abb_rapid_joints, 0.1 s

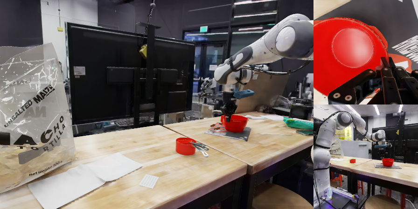R joints -26 17 -6 -99 -3 119 -26, 553 -349 78, -1 -9 -100, 6 99 -9, 4. Camera -7 616 330, 78 -60 -17, -60 -80 4
MoveAbsJ [-25.6,17.3,-5.8,-99.2,-3.0,119.2,-26.4], vmax, fine, tool0;
g_MoveTo 4.0;

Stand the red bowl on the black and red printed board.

MoveAbsJ [-25.6,17.3,-5.8,-99.1,-2.9,118.6,-26.5], vmax, fine, tool0;
g_MoveTo 31.9;
